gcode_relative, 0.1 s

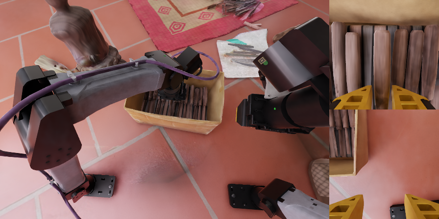R 194 -199 241, 29 -4 -96, -11 -99 1, 38. L 348 6 87, 34 -3 -94, -11 -99 -1, 17. Camera 57 1 559, 42 6 -90, 6 -100 -4

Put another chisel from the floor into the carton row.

T1 G91 G1 X0.0 Y0.0 Z0.0 A0.0 B0.0 C0.0 S39.4
T2 G91 G1 X0.0 Y0.0 Z0.5 A-0.1 B-0.2 C-0.1 S29.2
